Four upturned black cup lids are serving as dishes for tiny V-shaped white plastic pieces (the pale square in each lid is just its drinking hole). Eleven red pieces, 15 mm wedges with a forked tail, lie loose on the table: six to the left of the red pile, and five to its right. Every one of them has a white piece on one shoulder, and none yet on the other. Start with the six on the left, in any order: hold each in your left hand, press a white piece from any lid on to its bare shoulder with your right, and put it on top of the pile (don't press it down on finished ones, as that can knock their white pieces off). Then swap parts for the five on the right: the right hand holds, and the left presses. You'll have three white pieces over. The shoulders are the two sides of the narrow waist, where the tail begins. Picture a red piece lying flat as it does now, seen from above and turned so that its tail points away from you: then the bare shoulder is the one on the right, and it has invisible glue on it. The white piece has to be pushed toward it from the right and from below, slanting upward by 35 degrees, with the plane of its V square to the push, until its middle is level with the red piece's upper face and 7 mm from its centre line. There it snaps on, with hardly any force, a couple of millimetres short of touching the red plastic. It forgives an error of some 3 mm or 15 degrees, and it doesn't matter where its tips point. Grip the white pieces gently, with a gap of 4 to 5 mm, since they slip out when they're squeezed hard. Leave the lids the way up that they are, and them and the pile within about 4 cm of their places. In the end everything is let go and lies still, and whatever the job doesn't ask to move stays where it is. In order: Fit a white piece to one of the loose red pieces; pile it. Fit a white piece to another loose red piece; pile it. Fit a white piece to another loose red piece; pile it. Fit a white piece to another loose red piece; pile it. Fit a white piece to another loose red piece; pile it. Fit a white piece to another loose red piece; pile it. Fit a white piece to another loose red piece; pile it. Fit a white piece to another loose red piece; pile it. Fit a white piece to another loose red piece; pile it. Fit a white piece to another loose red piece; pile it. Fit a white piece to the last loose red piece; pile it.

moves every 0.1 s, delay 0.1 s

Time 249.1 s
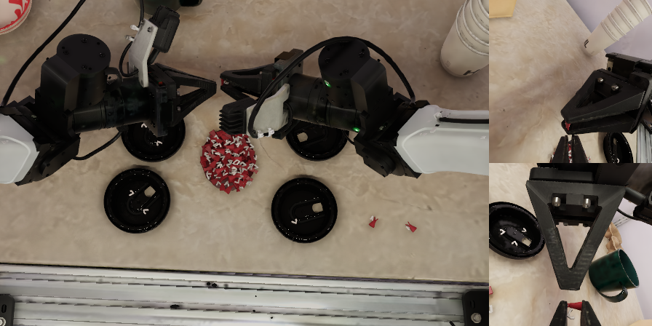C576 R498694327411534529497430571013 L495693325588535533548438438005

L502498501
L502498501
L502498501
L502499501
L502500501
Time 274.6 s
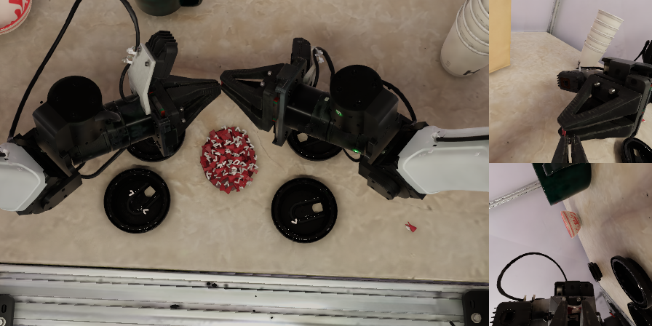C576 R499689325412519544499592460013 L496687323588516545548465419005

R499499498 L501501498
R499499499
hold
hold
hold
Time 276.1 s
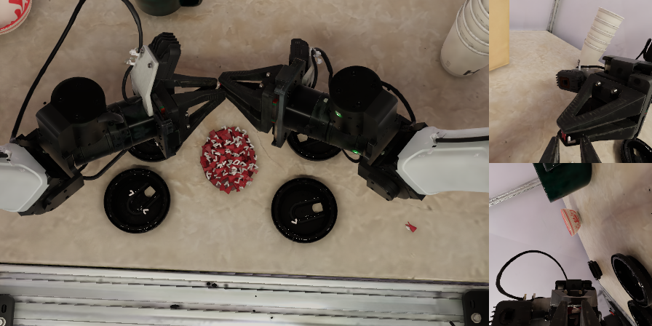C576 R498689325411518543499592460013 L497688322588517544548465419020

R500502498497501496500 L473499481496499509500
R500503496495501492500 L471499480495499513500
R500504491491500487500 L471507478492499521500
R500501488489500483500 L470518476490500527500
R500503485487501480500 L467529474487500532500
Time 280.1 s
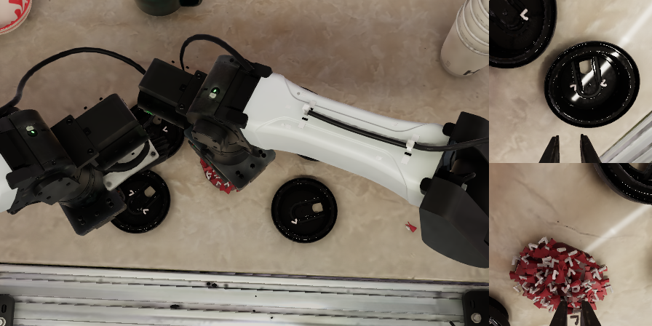C576 R501708302501600502570501429013 L459704289507600506553501415020

R499498501
R499498501
R499498501
R499498501
R499498501
R499498501
R499498501
R499498501
R499498501500500501509
R499498501500500501509
R499498501500500501506
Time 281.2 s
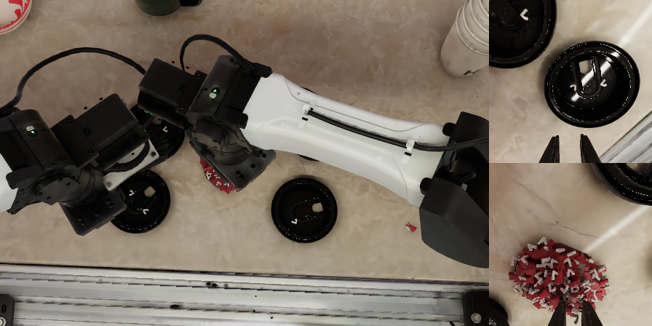C576 R501708302500600502570501428021 L459704289507600505553501415020

R499498500
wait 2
R500495500
R500492500
R500484500
R500476500
R504475499 L501500500
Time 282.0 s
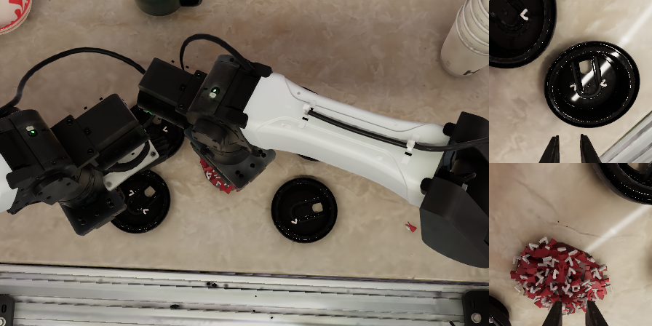C576 R501706303500600502570502428022 L459704289507600505553501415020

R509478497 L502501501
R521486493500500501511 L504501502501500499500
R530492490500499501511 L507500504
R538497488501499502507 L510499506
R534498491503499506500 L513499508502500497500
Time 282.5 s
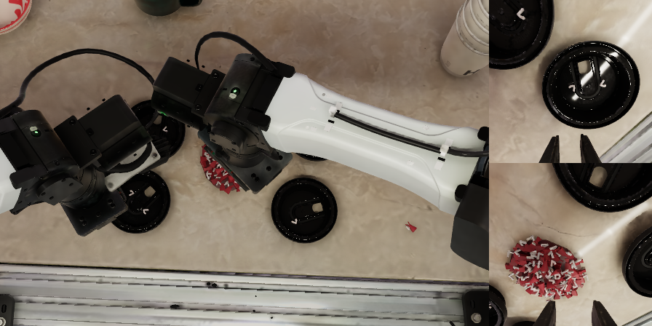C576 R509701299500600502570501429032 L460705289507600505553501415020

R532500494503498507500 L514500509502500497500
R532501496504498508500 L514500509502499497500
R530501498504498508500 L515499509503499497500
R531503497504498507500 L516499510503499496500
R531503496504498507500 L515499509503499496500
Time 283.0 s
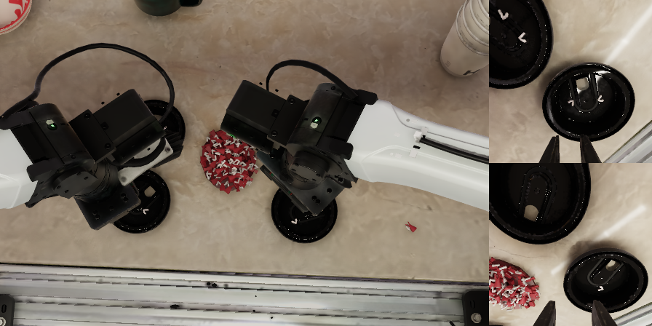C576 R525701293494600505570507429032 L464705291508599506552501415020

R532504495504498507500 L515500510502499496500
R534504495504497506500 L514503509502499498500
R534503495504497506500 L513506508501499499500
R533504495504497505500 L510510506500499500500
R534505494504497505500 L506512504499499501500
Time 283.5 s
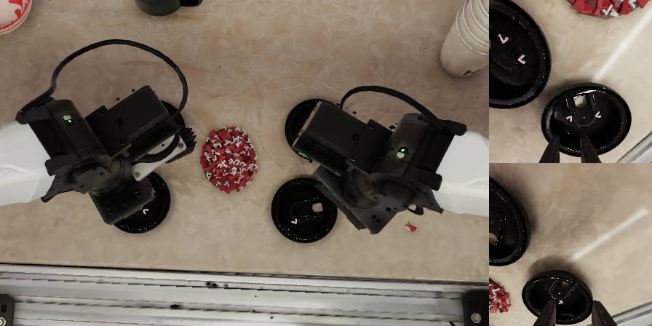C576 R541702289488599509570515431032 L468707293508599506552501414020

R535507493504497504500 L504511503499498501500
R536507493503497503500 L503509502499498501500
R533511493502497500500 L503506503
R529515493500498498500 L503503503500499500500
R522516494498498497500 L503502503
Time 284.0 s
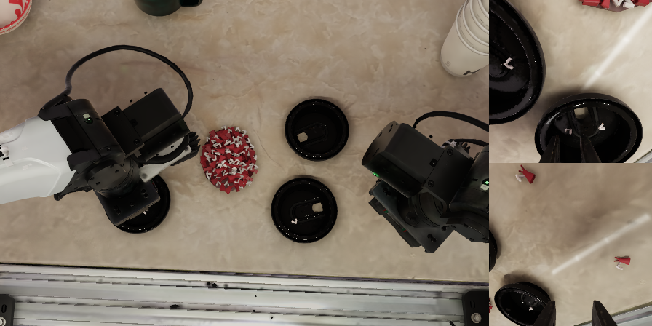C576 R555703285484598513570521432032 L467711293505600503552500415020

R518518495497498495500 L503501503
R513516496496498494500 L502502502
R510516496496498494500 L502501502
R510516496496498494500 L502502502
R509515496496498494500 L502502502
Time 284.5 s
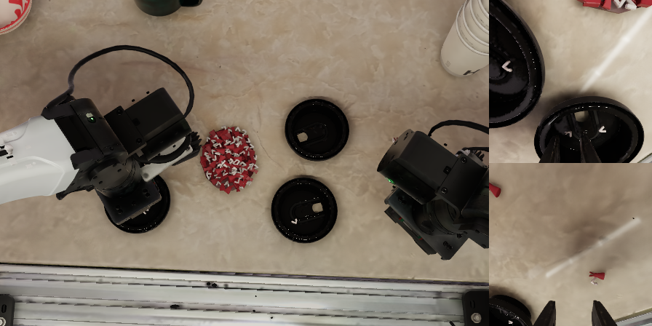C576 R559707283488599511572516432032 L468711293504600503552500415020

R508515496496499494500 L502502502
R507515497495499494500 L501503501500499500500
R507516497495499494500 L501503501
R507515497496499494500 L500504500
R506513497496499495500 L500504500500499501500
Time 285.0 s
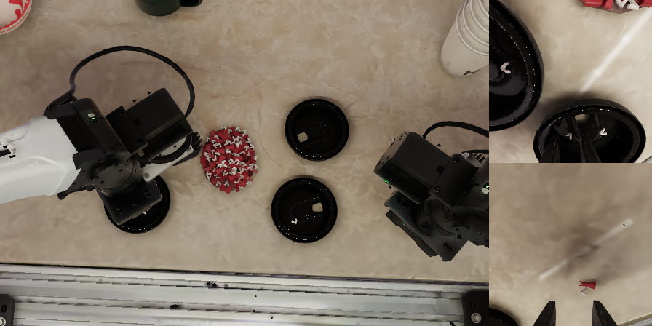C576 R561709283492599508573511432032 L468712293504600503552500415020

R505512497496499495500 L500504500
R506512496496499495500 L499505500
R505510497497499496500 L500504501
R504508497497499497500 L500502501
R504508498497499497500 L499502501
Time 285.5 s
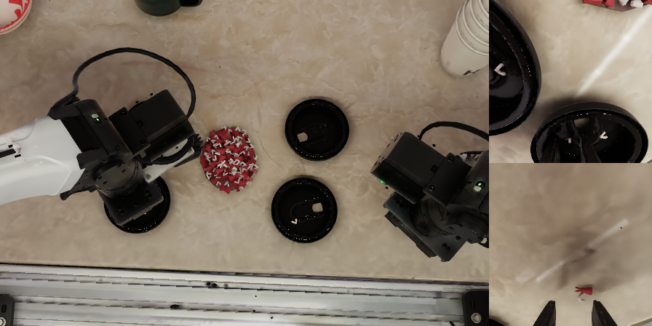C576 R561711282494600506573509432032 L468713293503600502552500415020

R504508497497499497500 L499502501
R504508497497499497500 L499502501
R504507498498499497500 L499502500
R503504499 L498502500
R501502499 L498502499
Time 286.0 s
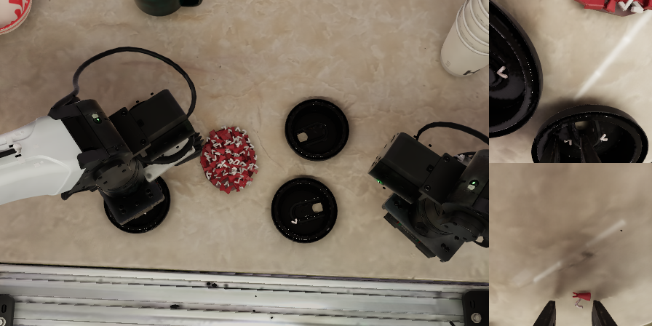C576 R562712282496600505574506433032 L468713294504600503553501415020

L497502499
L497502498
L497502498
L498501499
hold
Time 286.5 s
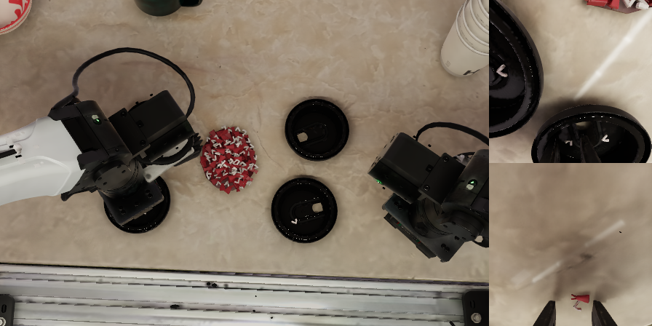C576 R562713282496600505574506433032 L468713293503600503553501415020

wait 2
R502503499499500499500 L499502499498500501500
R503506498497500497500 L498505499
R504507498497500497500 L498507498497500503500
R503506498497500497500 L498507498497500503500
R501502499 L498506498498500502500
R501502499 L498506499
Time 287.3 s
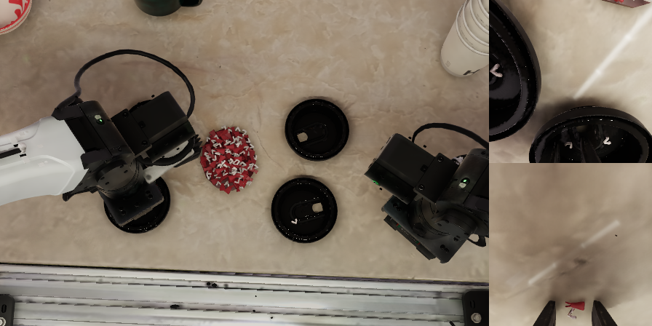C576 R563714281499600502574502433032 L467714293502600502553501415020

R501502499 L498506498
R501503499 L498506498498500502500
R501503499499500499496 L498506498498500502500
R501503499 L498506498
R501503499499500499493 L498506498498500502500
R501503500499500499495 L498506498498500502500
R501503499499500499484 L498506498498500502486
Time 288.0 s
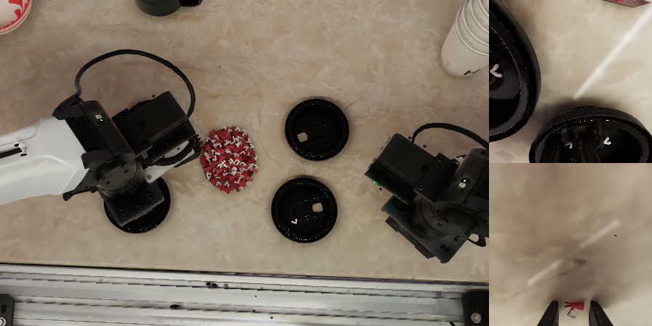C576 R563714281499600502574502433025 L467714293502600502553501415020

R501503499499500499486 L498506498498500502486
R502503499499500499491 L497506498498500502492
R502503499 L497506498498500502500
R502503499 L497506498498500502500
R502503499 L497506498498500502500
R501494500 L498496498
R500484500500500501500 L499486499499500500500
R500466500 L500468500
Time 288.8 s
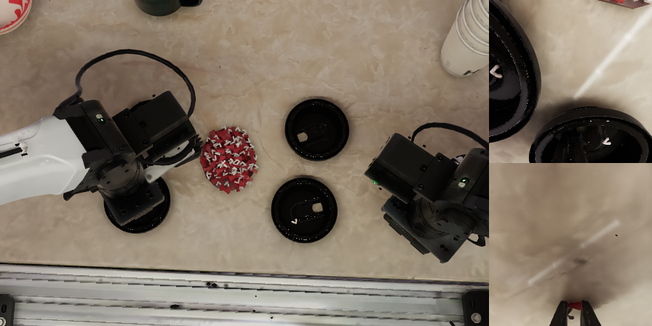C576 R563714281500600502574502433013 L467714293502600502553501415005

R499447501 L501451500
R494443505502497504500 L503445503501499497500
R494451505502494504500 L503447504502498494500
R491471506502482506500 L502461505502494490500
R484483511504472509500 L504473507502491486500
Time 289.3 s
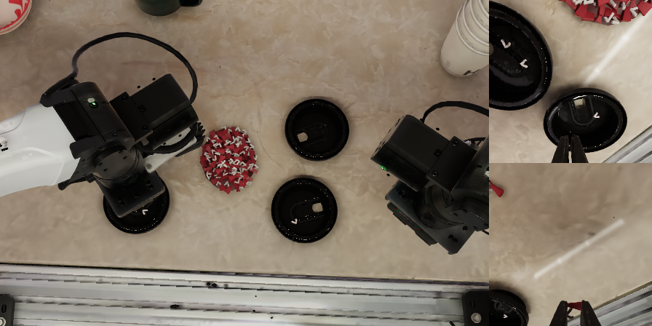C576 R560700283495600504577506436013 L469703294503600503553501415005

R470487521511459515500 L510478514503487479500
R456486530517450521500 L514481518504485474500
R446486536523443524500 L519481522506485469500
R443486539528440525500 L525479525507485466500
R442487539533439523500 L528477527508486465500
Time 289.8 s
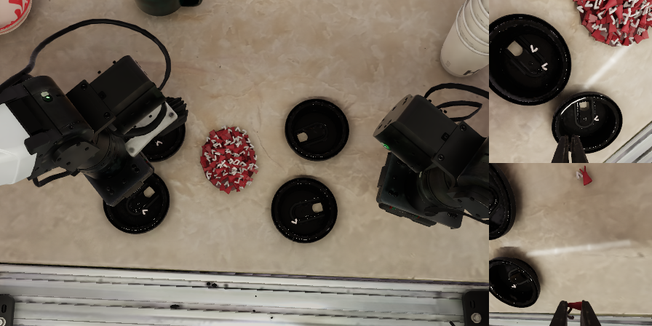C576 R550698291474596510595527486013 L469701299523597507566490426005

R442488538537439522500 L530475529508487464500
R441486539542440520500 L531473530508488463500
R439483540547441520500 L531471530509489463500
R438480541552443519500 L531469530509491462500
R438477542556445519500 L532466531510492462500
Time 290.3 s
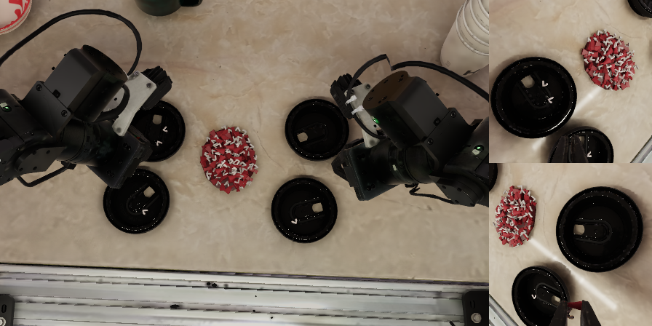C576 R533701303447583518573533560013 L474701306550585517572470437005

R437474543560448518500 L531463532511493462500
R438471543563450518500 L531461533512494462500
R437468543568453517500 L531460532513496463500
R438465542571455516500 L530461532513498463500
R441463539570461515500 L531466531512499467500
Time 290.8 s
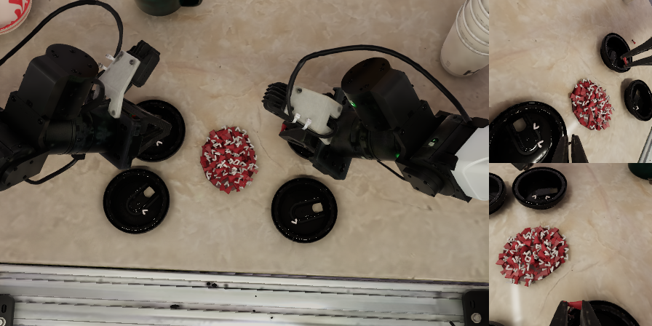C576 R516703315426563524522488597013 L481698314574562528564449443005

R442459538568466515500 L531468530512500469500
R448453535557474516500 L532468527512501474500
R454450530547481516500 L530469523511502478500
R467453521532488514500 L524469517510502483500
R476458514522492512500 L521468513510502487500
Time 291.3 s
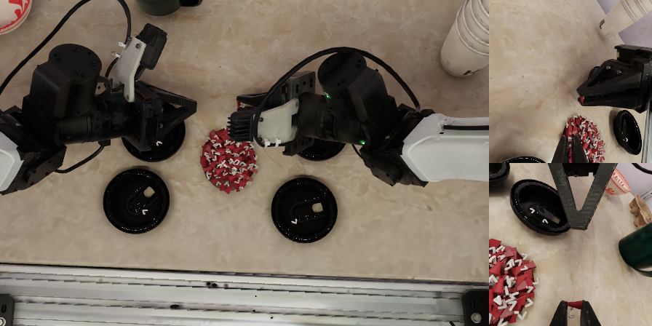C576 R502703324415545528495440580013 L489700321584545531555438443005

R482464509514495510500 L517466512510502489500
R486468507510496509500 L514466511509502491500
R487471506508497508500 L512470508508502492500
R488472506507497508500 L511473507508502493500
R488473506507498508500 L510474506508503493500
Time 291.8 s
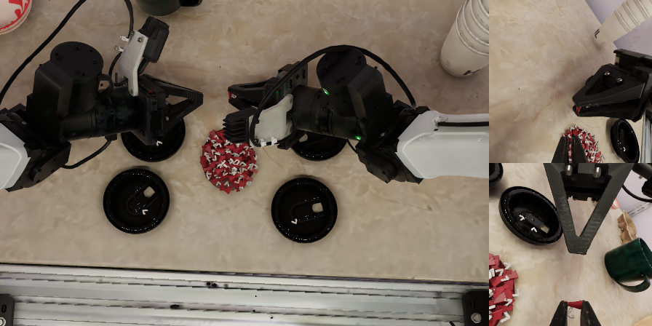C576 R501700325413541528494434575013 L490698323585541533553437443005

R489476506506498507500 L510474506508503493500
R493483503504499505500 L509477505507503494500
R497491501 L507482503505502495500
R500497500 L504490500503501497500
L501495499
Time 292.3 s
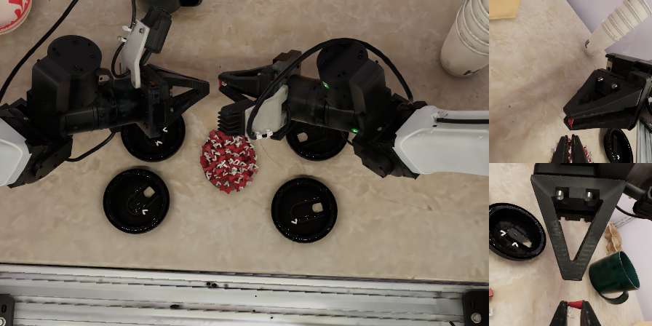C576 R498694327410533529497430571013 L493692325588534534548438438005

L500498499
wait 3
L500501500
L502501500
L502501499
L503501500
L502501501
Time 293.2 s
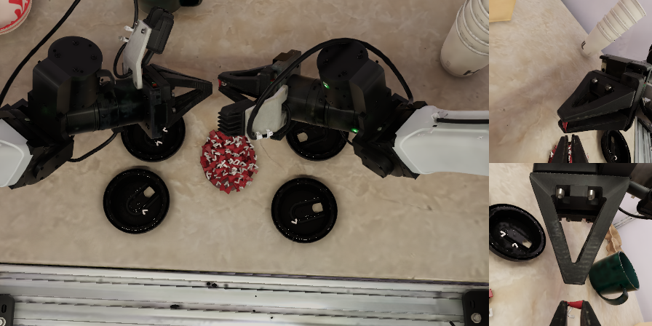C576 R498694327410533529497430571013 L494691324588533533547438437005

L502501502
L502502503
L502502503
L502502504
L501502504
L501502504
L501502504
L501502504
L501503503
L500504502
L500505501
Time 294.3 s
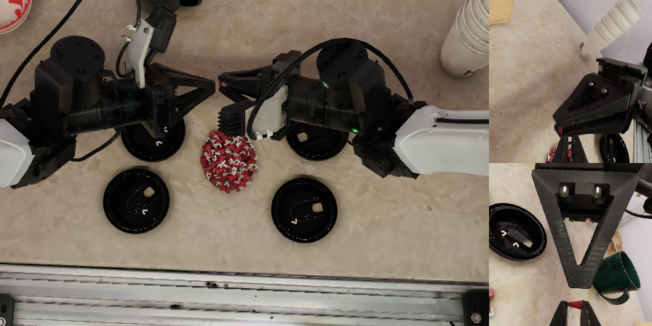C576 R498694326410534529496430571013 L494690324588533534547438437005

L500504501
L500503500
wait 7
L500501500
hold
L501502500
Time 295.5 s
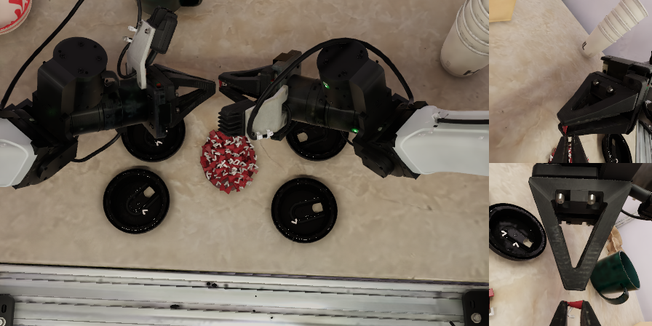C576 R498694326410534529496430571013 L494692325588533534548438437005

hold
L501501500
L502500500
hold
L502500501
L502500501
L502500501
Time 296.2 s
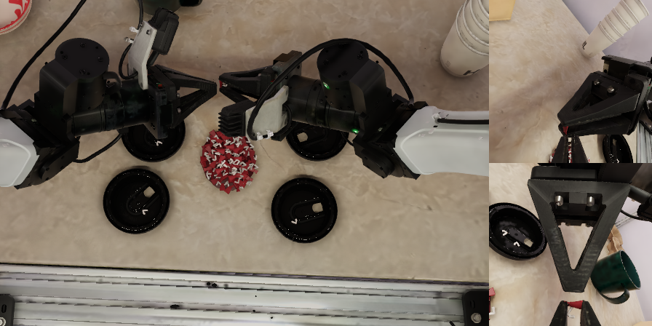C576 R498694326410534529496430571013 L495692325588533534548438437005

L502500501
L502501501
L503501501
L503501501
L504501501
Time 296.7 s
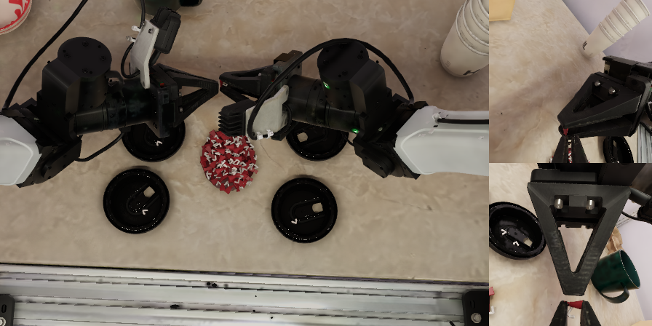C576 R498694327411534529497430571013 L495692325588534534548438437005

R498499498 L504501500
R498499498 L504502500
R498499498 L504501499
R498499498 L503501499
R499499499 L503501499
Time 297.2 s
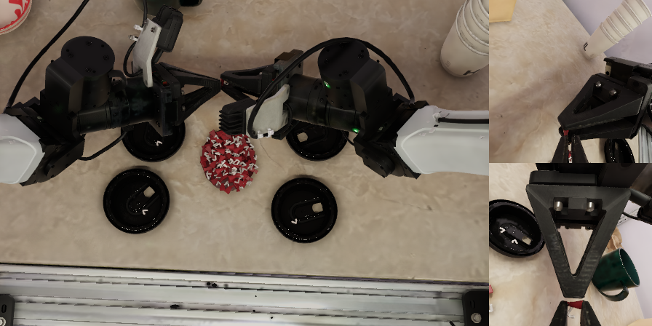C576 R498695327411534530497430571013 L496693326588533535548439438005

R498499498 L502501498
R499499499 L502500498
hold
hold
hold
L500500499499501500514
